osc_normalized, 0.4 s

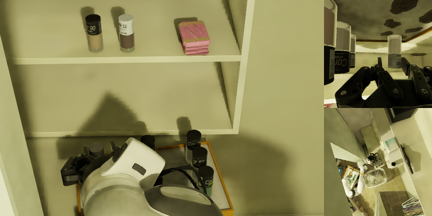R 724 -289 878, 81 -45 -37, 48 88 -1, 44. Camera 169 65 1504, 57 -52 -63, -68 -74 -1

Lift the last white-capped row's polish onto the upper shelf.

[0.002, 0.000, -0.003, 0.004, 0.006, -0.002, 0.99]
